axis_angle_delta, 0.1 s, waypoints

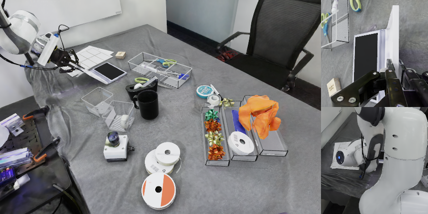R 421 225 92, 65 -31 -69, -76 -16 -64, 11. Camera 266 -727 611, 39 62 -68, 82 -58 -6

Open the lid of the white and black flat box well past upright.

position: -1.2 -0.7 -0.5; rotation: 0.70 -0.03 -0.71 1.1; gripper: 0.0
